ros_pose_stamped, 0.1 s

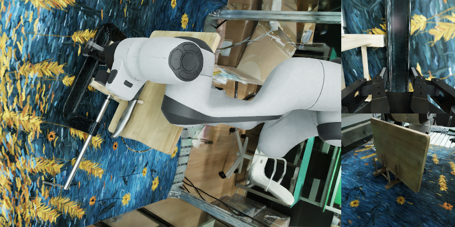R 586 -96 22, -18 5 -98, 93 -32 -18, 39. Camera 1067 -76 634, -81 11 -58, -59 -20 78
pose: {position: {x: 0.5856, y: -0.0964, z: 0.0221}, orientation: {x: -0.809, y: -0.580, z: 0.057, w: 0.072}}
gripper: {position: 0.0389}

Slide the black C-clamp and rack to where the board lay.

pose: {position: {x: 0.6050, y: -0.1082, z: 0.0292}, orientation: {x: -0.813, y: -0.578, z: 0.045, w: 0.054}}
gripper: {position: 0.0003}
